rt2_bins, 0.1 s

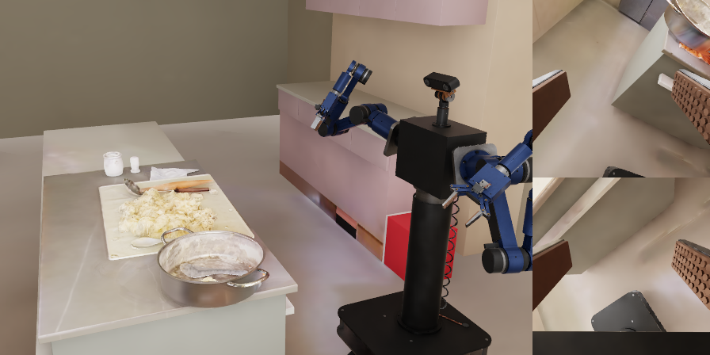R 251 -504 219, 56 2 -83, -53 -76 -37, 75. L 327 525 225, 79 -1 -61, 28 -88 38, 75. Base. Camera 1367 1637 863, -36 -87 -34, -92 38 0

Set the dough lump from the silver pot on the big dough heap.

0 128 128 128 128 128 128 0 128 128 128 128 128 128 1 129 128 127
